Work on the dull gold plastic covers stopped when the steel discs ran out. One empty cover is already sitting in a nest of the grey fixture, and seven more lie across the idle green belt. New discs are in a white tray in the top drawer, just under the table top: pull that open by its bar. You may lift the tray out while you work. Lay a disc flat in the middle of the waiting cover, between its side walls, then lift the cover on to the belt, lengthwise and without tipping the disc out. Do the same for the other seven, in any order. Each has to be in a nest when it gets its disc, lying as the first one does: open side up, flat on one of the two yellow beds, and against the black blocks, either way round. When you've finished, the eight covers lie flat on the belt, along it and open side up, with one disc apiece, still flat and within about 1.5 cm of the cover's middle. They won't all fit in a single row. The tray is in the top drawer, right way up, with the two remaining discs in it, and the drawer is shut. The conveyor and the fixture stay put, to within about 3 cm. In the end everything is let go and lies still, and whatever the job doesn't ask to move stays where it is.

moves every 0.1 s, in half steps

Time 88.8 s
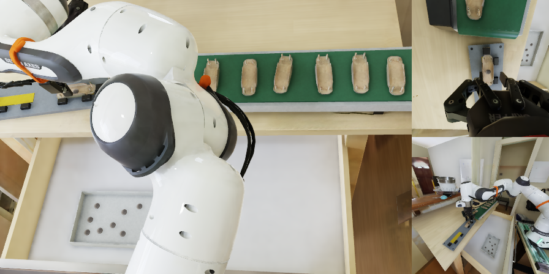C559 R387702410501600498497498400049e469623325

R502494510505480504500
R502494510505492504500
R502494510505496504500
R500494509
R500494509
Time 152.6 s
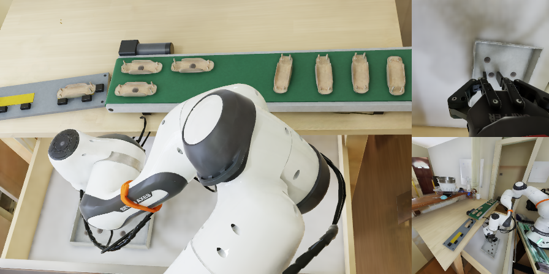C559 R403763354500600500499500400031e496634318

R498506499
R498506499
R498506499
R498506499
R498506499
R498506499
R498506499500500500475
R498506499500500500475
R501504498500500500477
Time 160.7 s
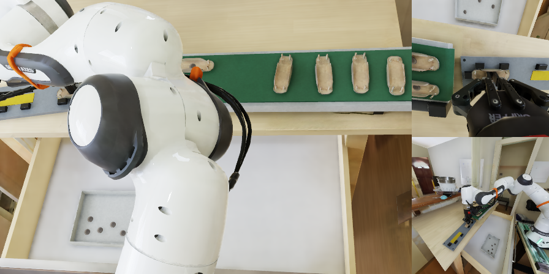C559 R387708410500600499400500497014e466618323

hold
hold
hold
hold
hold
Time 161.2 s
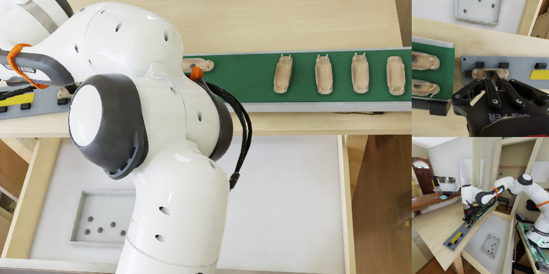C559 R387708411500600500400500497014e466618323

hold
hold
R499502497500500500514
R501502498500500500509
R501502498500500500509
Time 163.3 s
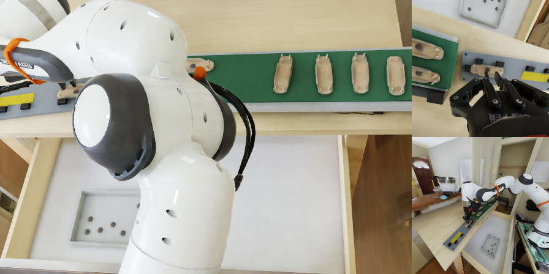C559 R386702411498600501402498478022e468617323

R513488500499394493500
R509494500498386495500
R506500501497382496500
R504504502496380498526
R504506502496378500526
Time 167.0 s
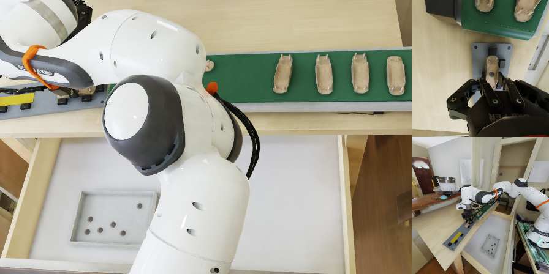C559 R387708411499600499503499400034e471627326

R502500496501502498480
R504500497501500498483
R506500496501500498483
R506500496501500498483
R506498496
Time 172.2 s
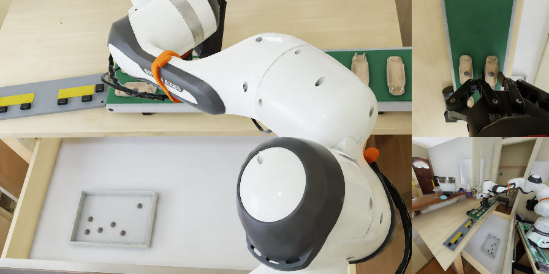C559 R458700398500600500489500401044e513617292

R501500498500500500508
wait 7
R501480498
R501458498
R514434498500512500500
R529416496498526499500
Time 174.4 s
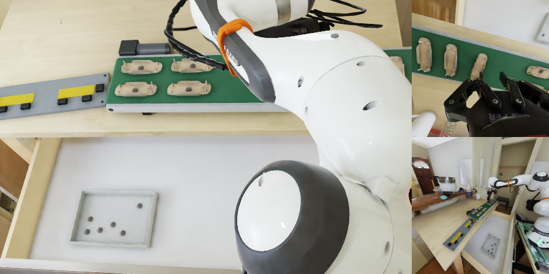C559 R503691400498600501400498495048e514610281

R562516501497578496500
R534522499496552498500
R509514500496530498500
R496504500496518498500
R491494500496512498500
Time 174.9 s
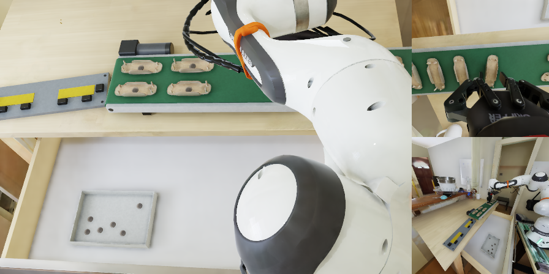C559 R510696400499600501402499519048e514610281

R493490501497510496500
R494490499499510497500
R496490498497510496500
R497490496496508498500
R499494497
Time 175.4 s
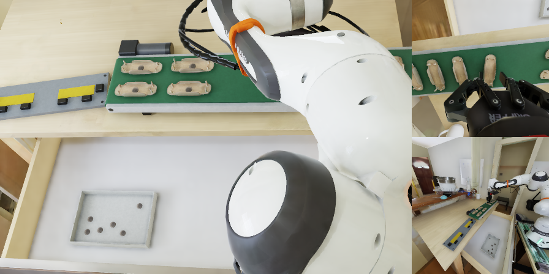C559 R509695401499600501403499523048e513609281

R501496498
hold
hold
R499504497
R498504499
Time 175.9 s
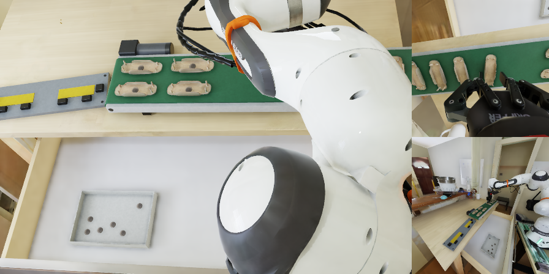C559 R510694400500600500403500524048e512607282

R496502498
R496502500
R496502500
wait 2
R497516501
R497528501501502503500
R498538499
R500544500
R498534504
R499524506
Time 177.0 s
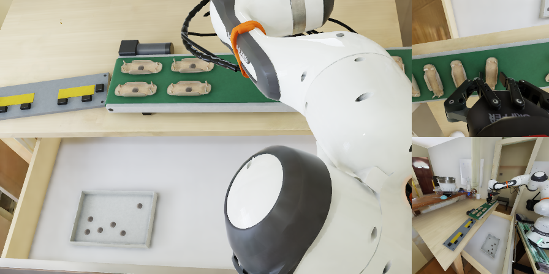C559 R509699399498600498403499525048e513609283

R501514507506500496500
R501508507504500495500
R501508507504500495500
R502508505
R503506504504500497468
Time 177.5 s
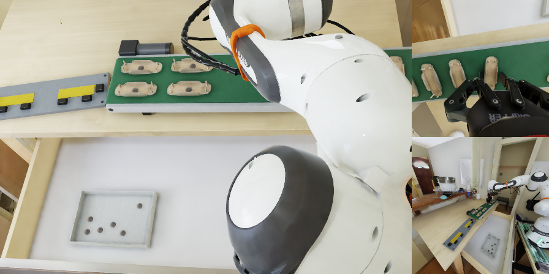C559 R509700400499600500403499525047e513610283

R502504501503500499468
R503502499500500500470
R501500498500500500480
R503500499500500500483
R501500498500500500483
R501500498500500500483
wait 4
R501480498
R499462497
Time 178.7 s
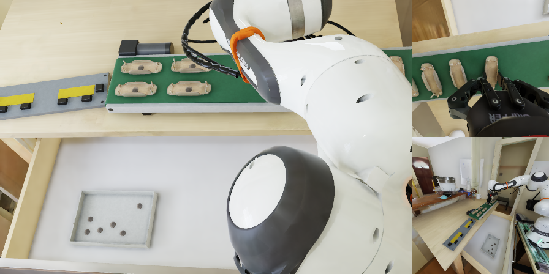C559 R510700401500600501403500525032e513609283

R492430498500496500490
R483402498498494499490
R436408498496474500490
R394422498494454499490
R351450502492434498490
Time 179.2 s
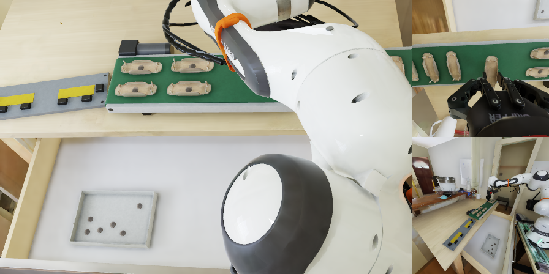C559 R500688403499600504401499513032e512607282

R325474500493422497490
R313488501493416497490
R316492500493414497490
R321492503494412495490
R326492507494412495490
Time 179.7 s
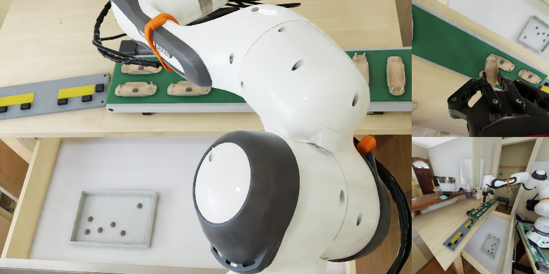C559 R463687405498600502407499463032e505606291

R325494509495412496490
R323494513495412496490
R323494517496412498490
R323494522494412499490
R324494524494412499490
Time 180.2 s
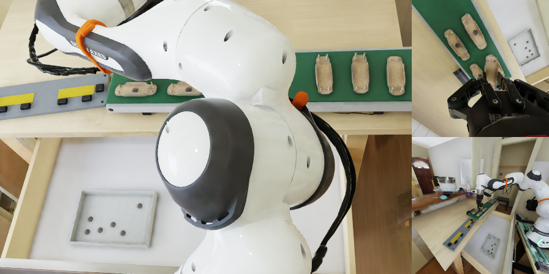C559 R427687406500600503440502420032e494609305

R325498527494412499490
R324500529494412499490
R323502531494414499490
R347522528495424497490
R370544526493434497490
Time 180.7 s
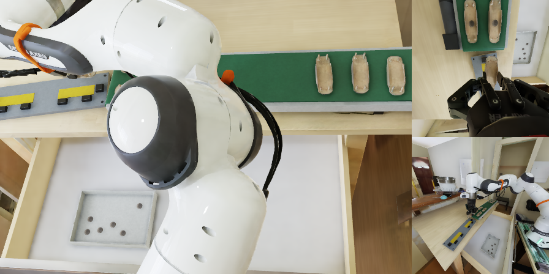C559 R393688409499600503487503401032e477616319

R421570522492456498490
R463588518492472498490
R492580516493484501490
R501564516495490502490
R498534514496492503490
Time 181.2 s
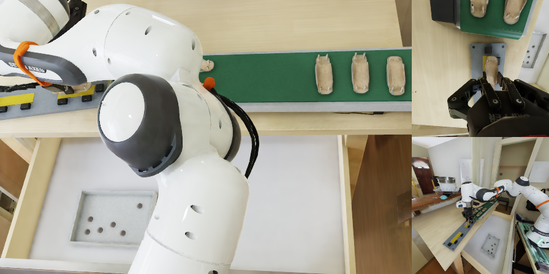C559 R387703410501600500500500400032e471624325

R494510513499494502490
R492496512499494502490
R494490513500494500490
R494490513500494500490
R495490511500494500490
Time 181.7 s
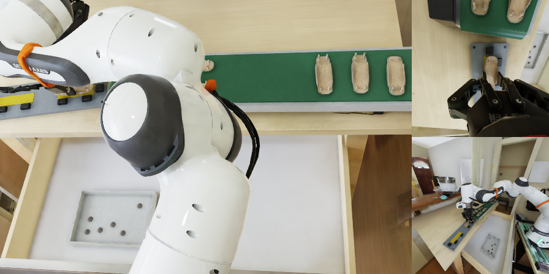C559 R386704411500600500500500400032e471625326

R494492508
R496496505
hold
hold
R504502497
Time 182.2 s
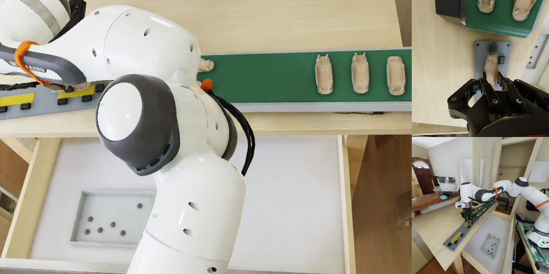C559 R385704412500600501502501400032e469626326

R504500495
R503500495
R503498495
R503498495
R503498495
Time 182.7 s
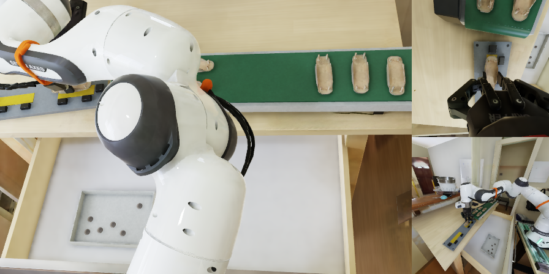C559 R385704412500600500502500400032e469626326

R502498496
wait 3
R503510499
R503524499
R503530499
R501534498
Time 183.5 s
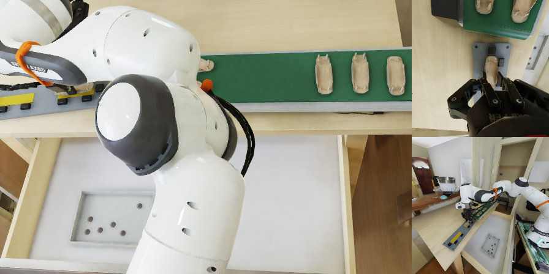C559 R387706411501600499502499400032e469626326

R500524496
R501514494
R498508495
R497508496
R497508496
R497508496
R497508496
R497508496
R498506499
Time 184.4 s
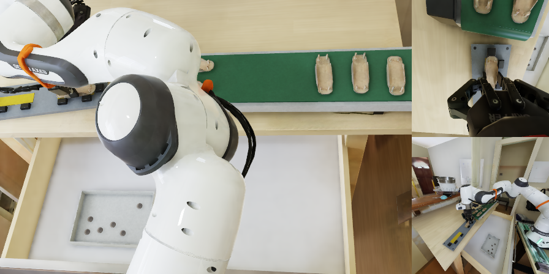C559 R387708411501600499502499400032e469626326

R498504499
hold
hold
hold
hold
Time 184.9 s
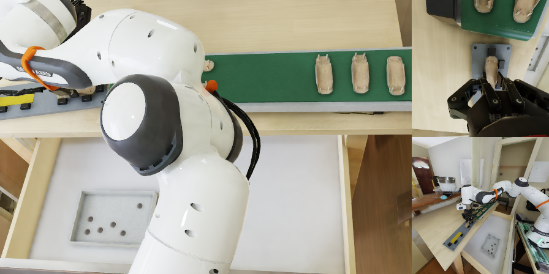C559 R387708411500600500503500400032e471626326

hold
hold
hold
R498502499499502502516
R498502499499500502516
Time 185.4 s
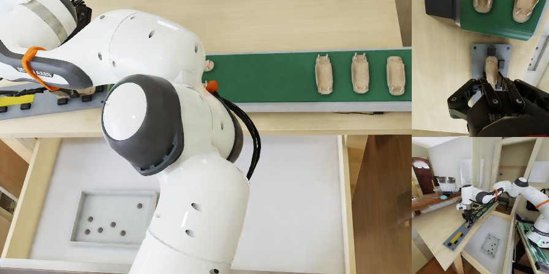C559 R387708411500600500502500400036e471626326

R498502499500500500516
R500500500500500500509
hold
R500496504
R501496503
R501498503
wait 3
R501482503
R501464503
R502424496
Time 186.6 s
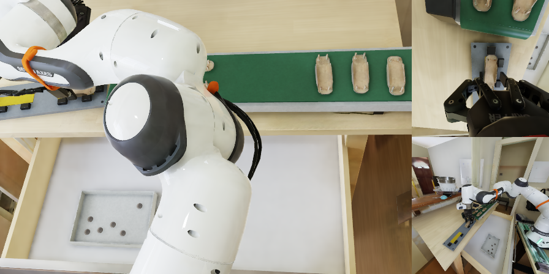C559 R386706411499600500502500400049e472626325

R506392487
R513394444499508497483
R519410400497514496483
R527454351496518494485
R536492318496520494495
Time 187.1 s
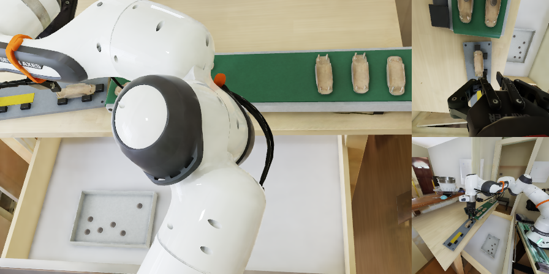C559 R386689399497600501496501400031e478618320

R540530302497520492500
R539554299498522495500
R534586312499518497500
R533606325499516497500
R528632354501512498500
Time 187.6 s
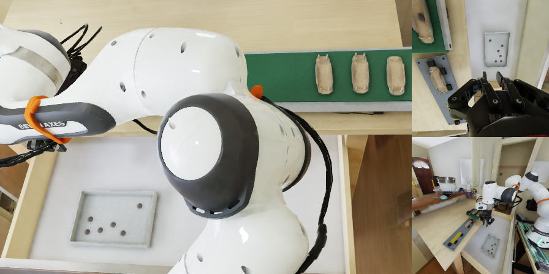C559 R391698369499600499485499401031e493612309

R525648379503508499500
R521664406
R517672422
R516672439
R510672452
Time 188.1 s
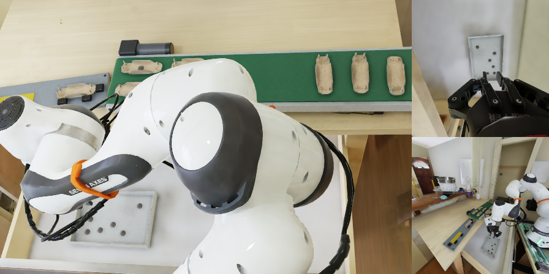C559 R396732349501600500482500402031e496616309

R503654466
R496640476
R491602487
R488574497
R486542506
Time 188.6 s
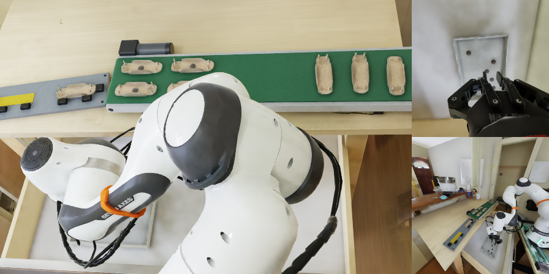C559 R398754344501600500482500402031e493624316

R487522509
R489512510
R491508509
R492508507
R490508506
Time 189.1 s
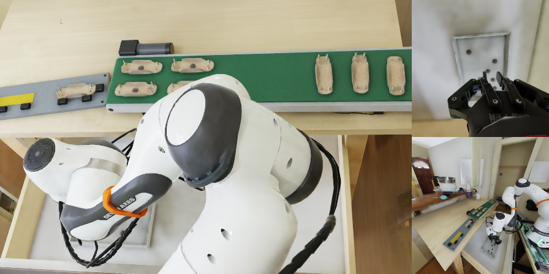C559 R397755345500600500482500402031e493626317

R493522505
R495534502
R497540501
R496542500
R496530500
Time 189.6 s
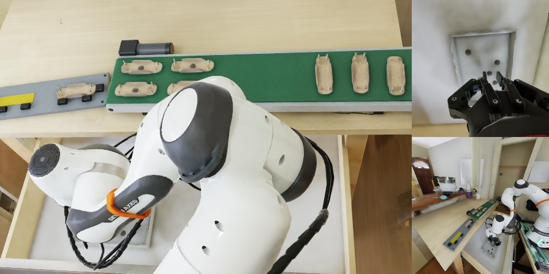C559 R397761345500600500482500402031e491629319

R496518500
R496508500
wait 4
R500502500
R500504500
R499506502
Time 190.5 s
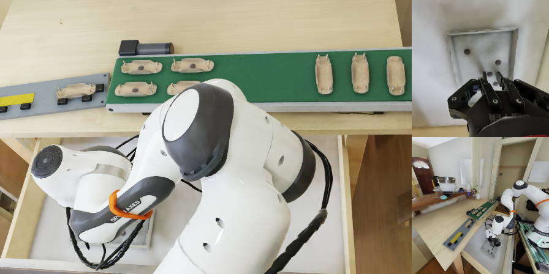C559 R396762345500600500481500402031e491631320

R499510502
R499510502
R499510502
R499506502
R499504502
R499504502
R499504502
R499504502
R499504502
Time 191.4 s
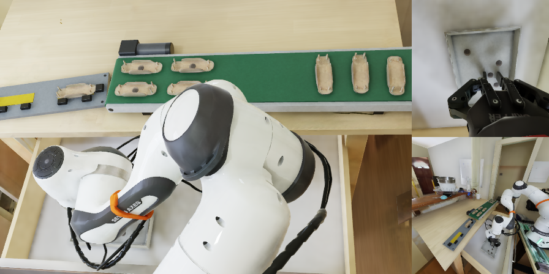C559 R397764345500600500481500402031e491632320

R499504502500500500475
R499504502500500500475
R500504500500500500477
R504506502500500500487
R504500500500500500492
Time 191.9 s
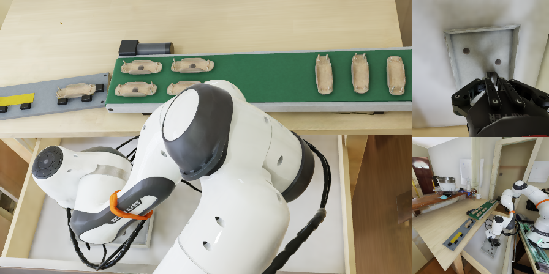C559 R396763345499600500482500402014e491631320

R504500500500500500492
R504500500500500500492
R504500500
R504500500
R504500500
R504500500
R504480500
R504460500
R504406500
R502354496
R505310498498512495490
R514292498498524490490
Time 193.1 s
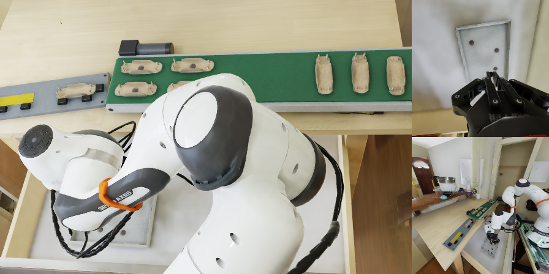C559 R392745349493600500475499403014e495625315

R517298510498554486490
R516314521496582485490
R515340529496604485490
R511356541495614487490
R508366557494620486490
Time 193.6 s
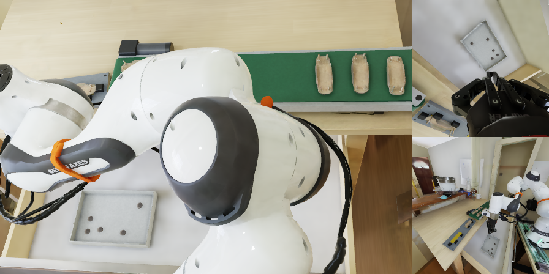C559 R390715358493600501431496427014e495610305

R505370569493622488490
R499380599494610486490
R492390623494598486490
R485418646495568487490
R480442661494542488490
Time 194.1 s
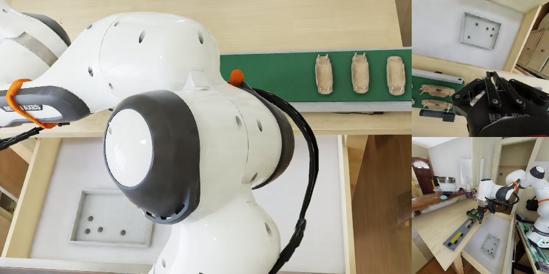C559 R390695384496600504401496490014e483603307

R480472661494522490490
R479490654491510491490
R478524607488502497490
R477554567487496498490
R481562526487494500490
